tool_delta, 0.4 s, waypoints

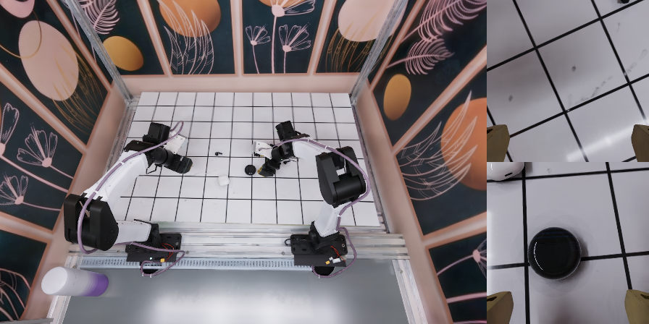R 52 890 500, -62 78 9, 12 -2 99, 72. L -273 825 477, 17 91 37, 90 1 -44, 77. Camera 947, -2 87 49, 100 2 0

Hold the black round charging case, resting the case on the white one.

R507487504507504498501 L497501500499499500501
